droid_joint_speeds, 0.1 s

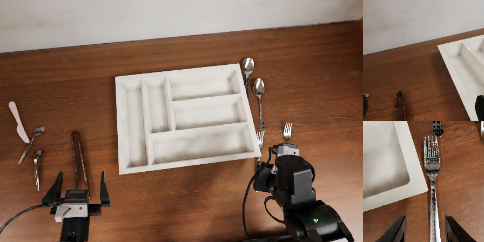R joints 7 47 23 -32 8 22, 226 -244 89, 55 -8 -83, -28 -95 -10, 35. L joints 0 1 0 -6 3 13, 244 240 167, 99 -5 -14, -8 -97 -21, 94. Camera 162 9 756, 32 -5 -95, -11 -99 1

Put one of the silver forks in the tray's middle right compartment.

[-0.07, 0.52, -0.07, 0.27, -0.05, -0.20, 0.63, 0.00, 0.00, 0.00, 0.00, 0.00, 0.00, 0.00]
